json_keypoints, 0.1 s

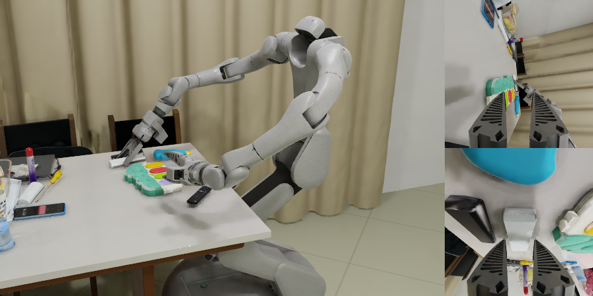R 651 -391 25, 67 6 -74, -9 100 0, 72. L 563 10 137, 31 -93 -18, -10 -22 97, 74. Camera 969 1680 827, -33 -88 -34, -94 35 0
{"right": {"points": [571.5, -398.2, 114.5, 655.6, -437.0, 25.4, 647.2, -344.9, 25.3]}, "left": {"points": [526.3, 122.5, 158.1, 558.3, 0.0, 182.0, 567.8, 20.5, 91.3]}}

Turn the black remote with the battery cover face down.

{"right": {"points": [563.9, -398.7, 136.8, 647.9, -438.7, 47.6, 639.6, -344.8, 47.5]}, "left": {"points": [526.2, 122.4, 157.9, 558.2, -0.1, 182.6, 567.7, 20.5, 90.5]}}
